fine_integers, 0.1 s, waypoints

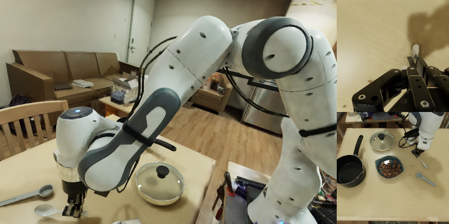R 576 253 30, -1 0 -100, -42 91 1, 10. Camera 287 525 572, 25 -88 -40, -92 -35 20
57564,25253,2983,6668,-30591,-51,986

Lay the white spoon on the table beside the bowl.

58061,25392,1854,7283,-30552,69,16
